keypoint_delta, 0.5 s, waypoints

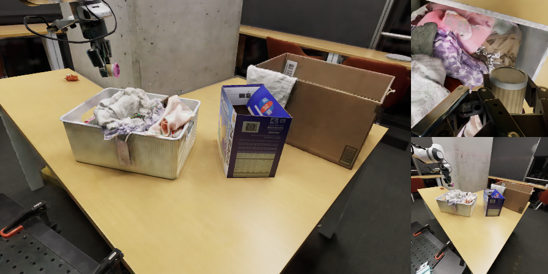R -320 282 858, 14 99 4, -4 -4 100, 41. Camera 543, 3 52 85, 100 -6 0

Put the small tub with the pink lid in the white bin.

R505511508493500542496503462
